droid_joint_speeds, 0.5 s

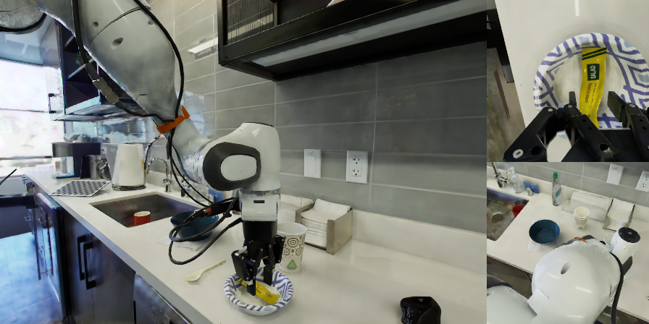R joints 10 7 -24 -136 4 143 79, 492 -128 42, 0 0 -100, 99 -11 0, 43. Camera 107 -435 359, 73 67 -10, 68 -74 0

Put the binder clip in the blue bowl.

[0.00, -0.07, -0.01, 0.03, -0.05, -0.09, 0.01, 0.49]
